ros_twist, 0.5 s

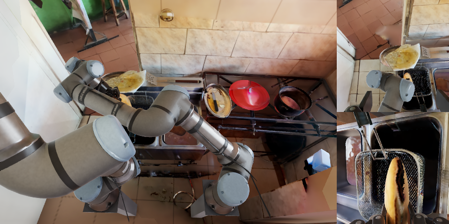R 487 277 1011, 1 -48 -88, -3 88 -48, 28. L 413 324 1571, 48 -1 -88, -3 -100 -1, 87. Camera -145 -25 1835, 56 0 -83, 2 -100 1

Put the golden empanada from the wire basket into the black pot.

right_twist: {linear: {x: -0.024, y: -0.037, z: 0.181}, angular: {x: 0.20, y: 0.00, z: -0.01}}
right_gripper: {position: 0.028}
left_twist: {linear: {x: 0.000, y: 0.000, z: 0.000}, angular: {x: 0.00, y: 0.00, z: 0.00}}
left_gripper: {position: 0.087}
